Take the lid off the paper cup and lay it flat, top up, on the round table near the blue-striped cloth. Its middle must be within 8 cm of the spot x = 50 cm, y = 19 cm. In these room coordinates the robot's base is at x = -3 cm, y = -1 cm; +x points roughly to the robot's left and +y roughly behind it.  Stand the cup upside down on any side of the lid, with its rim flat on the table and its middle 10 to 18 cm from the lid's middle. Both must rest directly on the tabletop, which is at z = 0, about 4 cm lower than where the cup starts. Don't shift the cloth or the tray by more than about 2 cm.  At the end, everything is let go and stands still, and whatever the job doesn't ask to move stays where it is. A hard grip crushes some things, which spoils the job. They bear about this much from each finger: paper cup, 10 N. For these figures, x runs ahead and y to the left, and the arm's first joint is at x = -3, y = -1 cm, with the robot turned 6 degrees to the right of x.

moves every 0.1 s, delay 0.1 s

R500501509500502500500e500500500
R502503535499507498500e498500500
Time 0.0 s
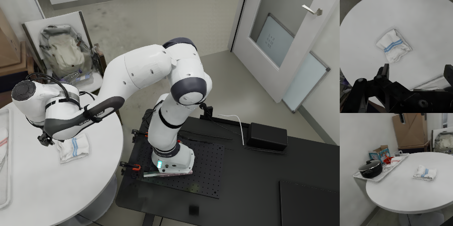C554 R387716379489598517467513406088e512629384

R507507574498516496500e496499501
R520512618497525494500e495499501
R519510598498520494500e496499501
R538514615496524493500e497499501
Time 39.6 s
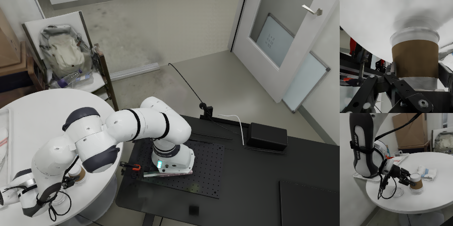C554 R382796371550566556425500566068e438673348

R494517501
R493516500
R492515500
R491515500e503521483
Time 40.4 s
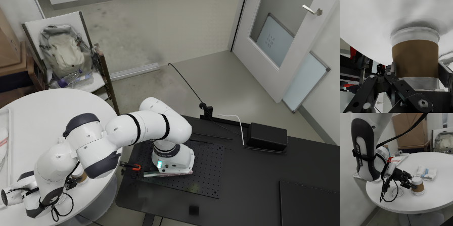C554 R383801371550566556425500567068e438677345

R489507500
R489506500
R491506500
R494505500
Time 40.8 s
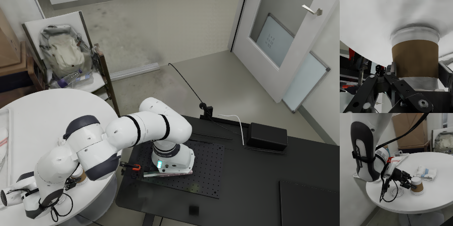C554 R381802371549566556425500566068e438679344

R497503500
hold
hold
hold
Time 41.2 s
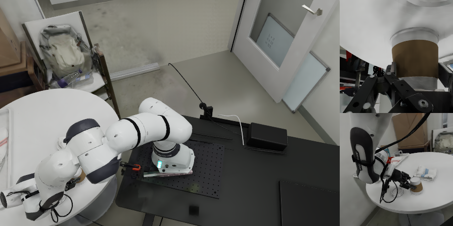C554 R380803371548566558424499565068e438681342

R501500500499501500521
R501500500499501500521
R501500500500501500519
R501499501500501500510
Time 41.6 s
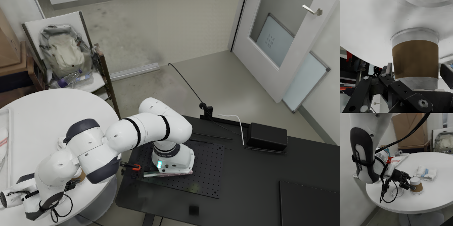C554 R380803371548566557424500565088e438681342

hold
hold
hold
hold
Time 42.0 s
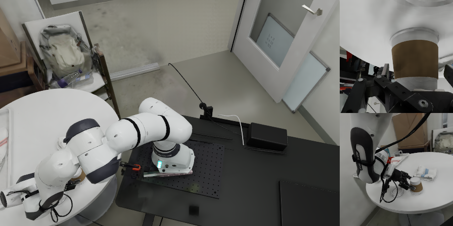C554 R380803372549566557424500565088e438681343

hold
R501499498
R501499498
R499491495
R496483491
R493474488
R491466487
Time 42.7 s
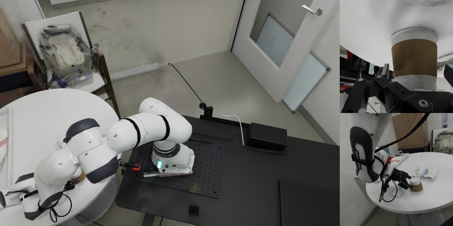C554 R379801370549566557424500565088e438680343

R491457488
R491450490e512481498
R492446492e514479498
R493445492
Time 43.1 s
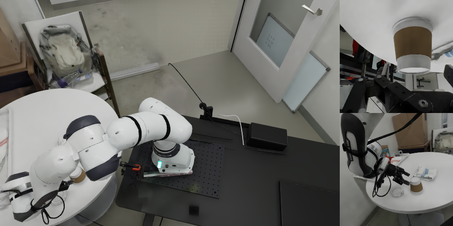C554 R376789367550567556425500567088e439676344

R497461493
R500477496
R502489500
R502495503501497499500
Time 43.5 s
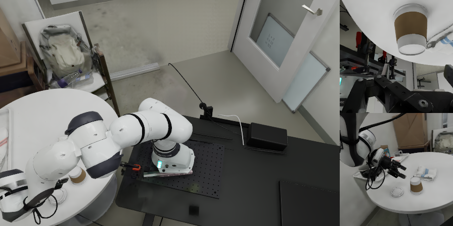C554 R375780364549567555426500567088e441673344

R502496503501497499500
R502496503501497499500
R502496503
R502497503
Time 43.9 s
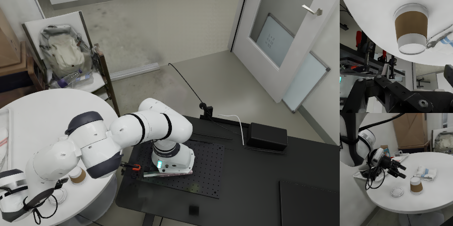C554 R375780364549567556425500566088e442673344

R502498503
R501499502
hold
hold
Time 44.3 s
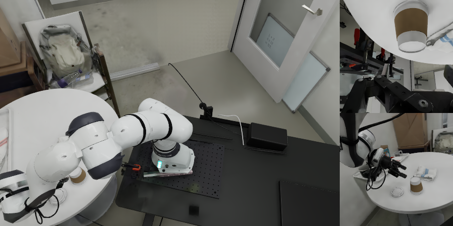C554 R375779365549566557424500565088e442673343

hold
hold
hold
hold
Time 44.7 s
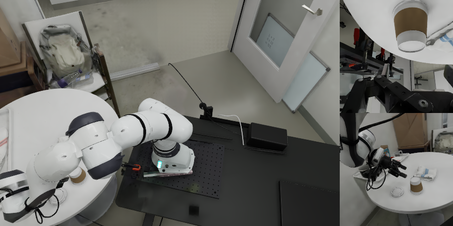C554 R375779365549566557424500565088e442673343

hold
hold
hold
hold
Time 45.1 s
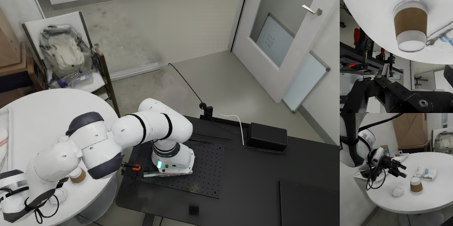C554 R375779365549566557424500565088e442672343

hold
hold
hold
hold
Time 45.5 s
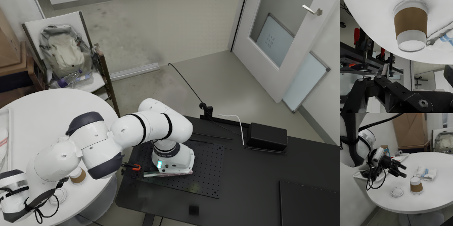C554 R375779365549566557424500565088e442672343

done
